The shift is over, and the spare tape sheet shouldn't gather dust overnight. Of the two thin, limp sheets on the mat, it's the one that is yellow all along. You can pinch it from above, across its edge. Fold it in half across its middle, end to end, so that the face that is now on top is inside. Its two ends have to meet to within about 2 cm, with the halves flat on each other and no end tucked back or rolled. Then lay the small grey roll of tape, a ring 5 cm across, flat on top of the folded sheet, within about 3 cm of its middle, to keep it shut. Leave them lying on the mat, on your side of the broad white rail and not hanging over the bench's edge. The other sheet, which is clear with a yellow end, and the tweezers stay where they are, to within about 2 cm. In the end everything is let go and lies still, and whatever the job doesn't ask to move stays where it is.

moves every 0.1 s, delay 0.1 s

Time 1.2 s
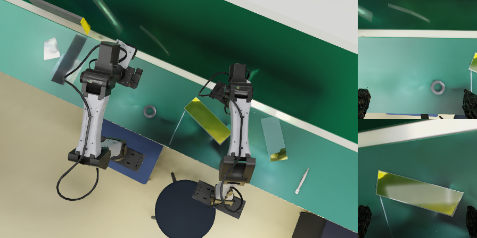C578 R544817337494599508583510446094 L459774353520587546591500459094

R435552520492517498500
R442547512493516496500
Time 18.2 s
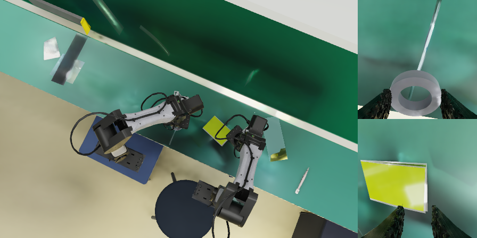C578 R562835302481595523569530434035 L506837317501600501598499481051

R535472474495496493506 L541490494499500501500
R525479477495495494500 L530492496
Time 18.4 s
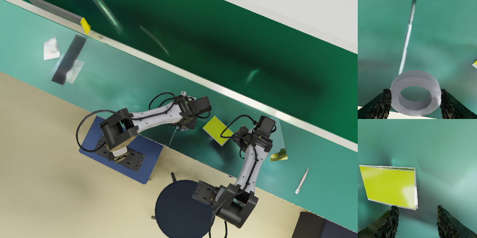C578 R569831300483596522569527432040 L513837316501600500598499480051

R525480478495494494500 L532494496499500501500
R527480477495494494500 L534495494499501501500
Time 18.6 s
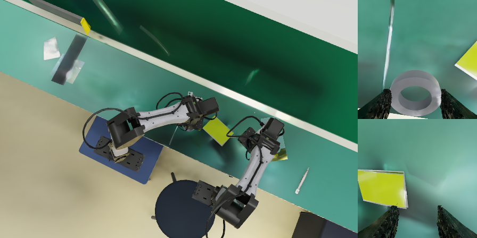C578 R573829298485597521570525433040 L517836316501600500598499480051

R535478476495495494500 L543496493
R535480477495495494500 L546498492499502500500
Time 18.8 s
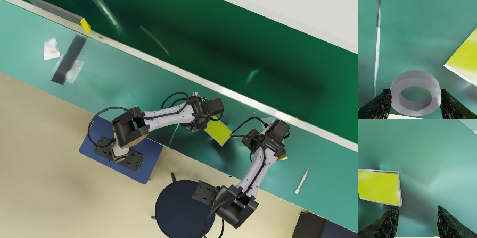C578 R579825296489597522571523433040 L524836315501600500598499478051

R530484478494494494500 L545500492
R525487479493494495500 L542501493499501501500
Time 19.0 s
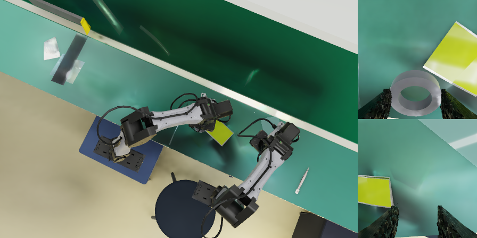C578 R585822294492597521572520433040 L531836314502600501597499477051

R521488481493495495500 L539506492499501501500
R518489483494495496500 L534510493499501502500
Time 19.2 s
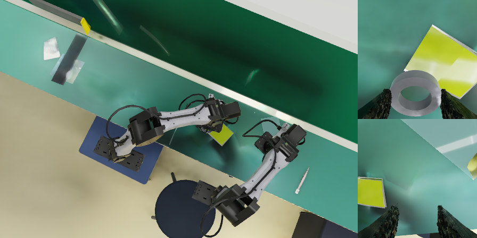C578 R589820293494598520573518434040 L538837314502600501597498476051

R513491484494496496500 L528512493499501502500
R510493486494496497500 L524511495
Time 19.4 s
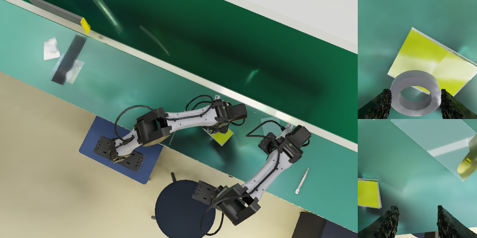C578 R592818291496598519574516435040 L543840313501600501597499475051

R507495488494497497500 L517507496
R508494488494497497500 L510506497
